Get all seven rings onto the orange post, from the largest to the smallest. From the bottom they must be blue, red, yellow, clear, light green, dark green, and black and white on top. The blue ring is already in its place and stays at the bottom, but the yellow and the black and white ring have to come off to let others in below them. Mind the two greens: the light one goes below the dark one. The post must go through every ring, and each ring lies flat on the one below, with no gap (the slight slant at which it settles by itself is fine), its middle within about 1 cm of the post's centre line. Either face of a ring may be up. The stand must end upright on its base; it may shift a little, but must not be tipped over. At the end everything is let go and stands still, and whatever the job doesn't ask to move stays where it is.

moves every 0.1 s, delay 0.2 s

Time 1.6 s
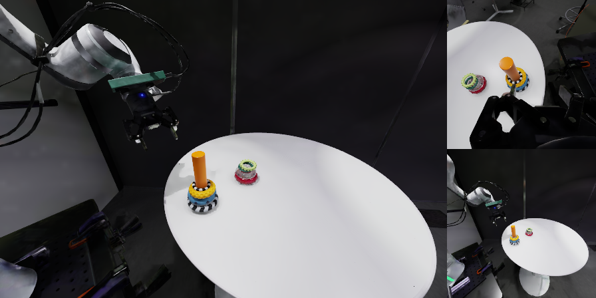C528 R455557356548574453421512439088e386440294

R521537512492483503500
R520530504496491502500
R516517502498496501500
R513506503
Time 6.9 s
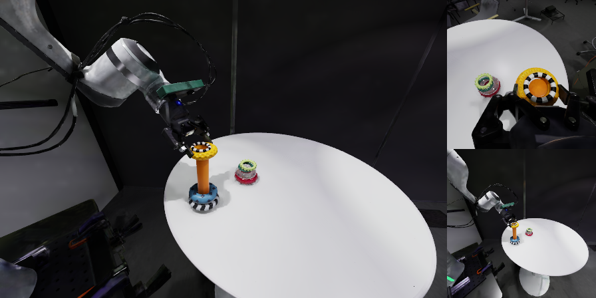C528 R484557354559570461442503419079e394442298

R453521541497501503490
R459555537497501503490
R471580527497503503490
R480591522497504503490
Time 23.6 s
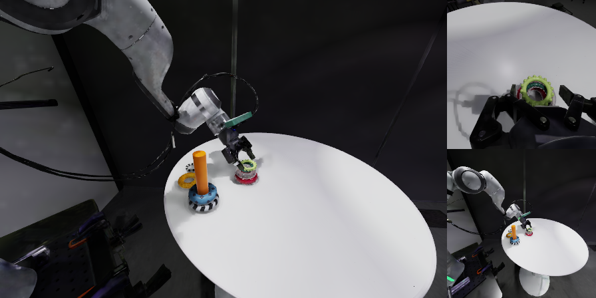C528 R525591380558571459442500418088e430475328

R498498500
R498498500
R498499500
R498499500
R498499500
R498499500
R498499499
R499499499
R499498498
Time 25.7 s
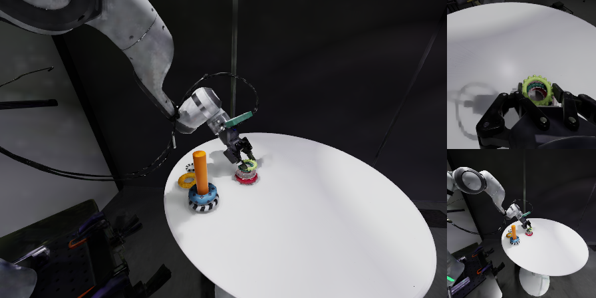C528 R525590380558571459442500419064e430475328

R498500498
R498500498
R498500499
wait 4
R500485500
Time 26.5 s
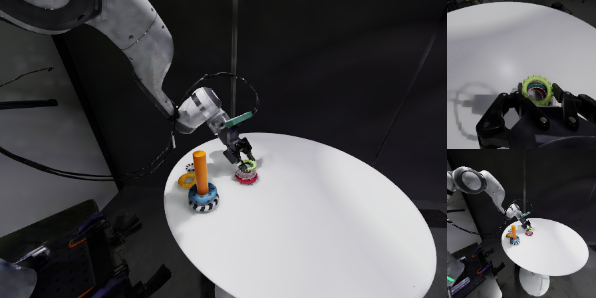C528 R525590380557571459442500419064e430475328

R500470500
R490465518
R480465536
R470486554
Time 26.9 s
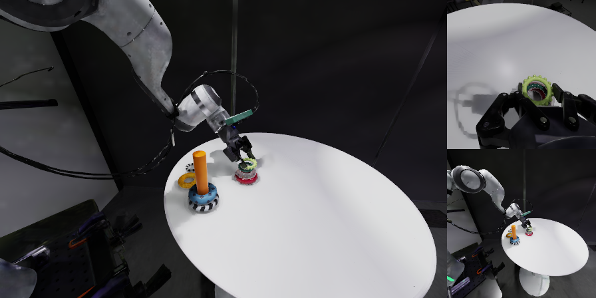C528 R524587380557571458442499419064e429474328

R466507566
R470527566
R478542562
R490552549501503497490
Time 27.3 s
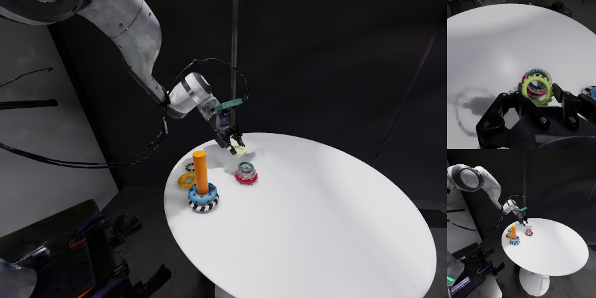C528 R513580393556572459443498418064e425473331

R498555539501504497490
R506552527502504497490
R510547519502503497490
R512537514502503496490
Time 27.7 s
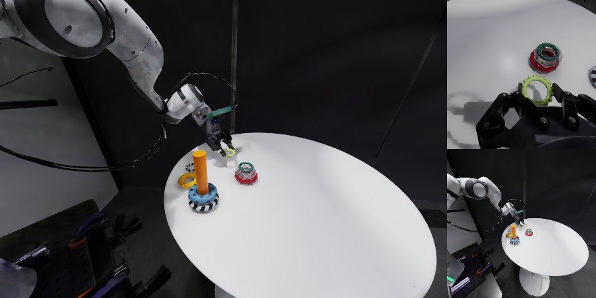C528 R505593406556572459444497417064e424483340

R512528512502502496490
R512518512502502495490
R511510511502501495490
R511506511502501495490
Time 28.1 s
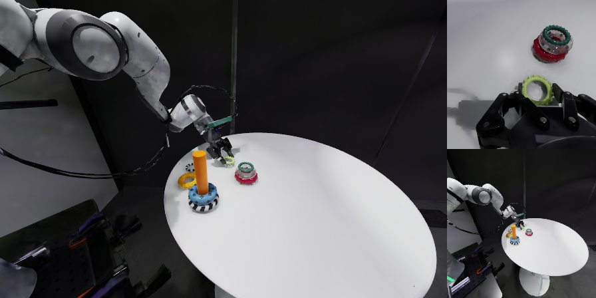C528 R505603407555572458443496418064e426491343

R510504510502501495490
R510504509502501495490
R510505508502501495490
R509505507501501496490
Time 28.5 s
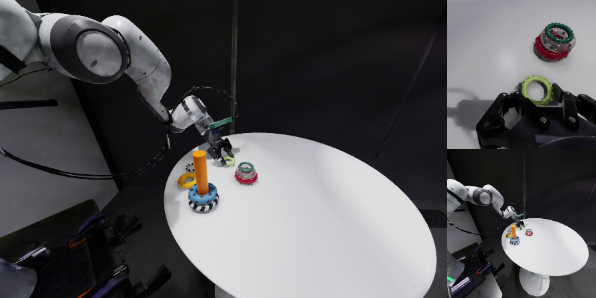C528 R505604408555572458442496418064e426493344

R507504506501500496490
R505502504
R504500502
hold
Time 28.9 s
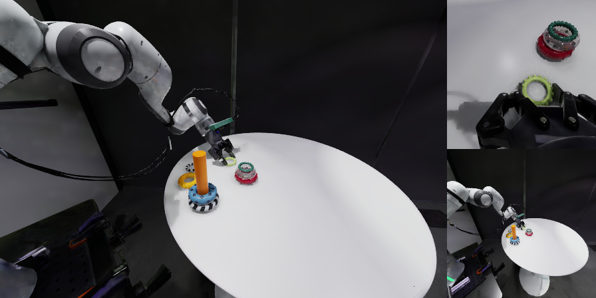C528 R507605410556571458441499419064e425496345

hold
hold
hold
hold
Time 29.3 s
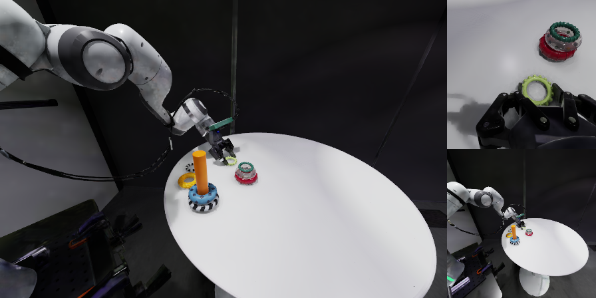C528 R508605410558570458441500419064e425496345

R499500499500500501524
R499500499500500501524
R499500499500500501524
R499500499500500501515
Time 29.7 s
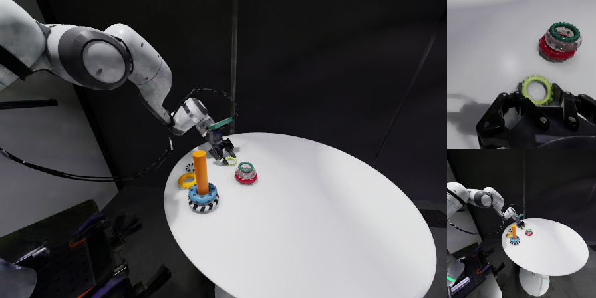C528 R508605410558570458441500419068e425496345

R499500499500500501505
hold
hold
hold
